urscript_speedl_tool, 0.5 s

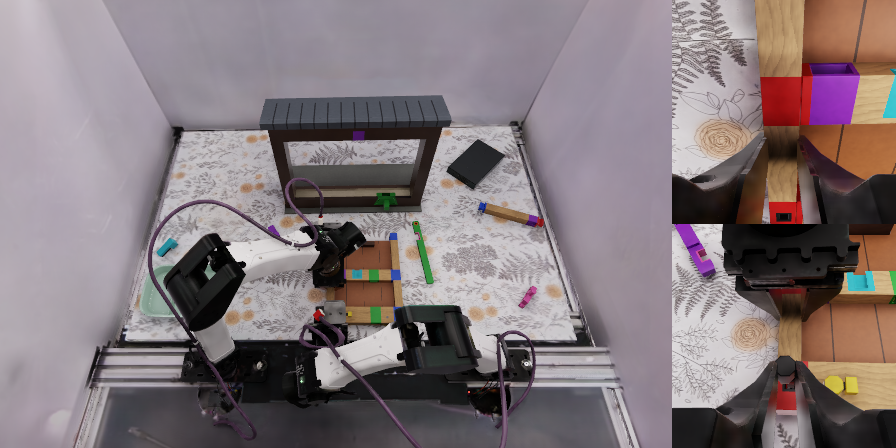R -36 869 286, -4 22 98, 100 4 3, 12. L -35 922 374, 3 96 26, 100 -3 -1, 20. Camera 949, -2 86 51, 100 2 0

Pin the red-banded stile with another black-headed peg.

speedl(in_tool([0.002, 0.002, 0.001, 0.00, 0.00, 0.00]), a=5) # right
rq_move(255) # right
speedl(in_tool([0.001, 0.000, 0.000, 0.00, 0.00, -0.01]), a=5) # left
rq_move(255) # left
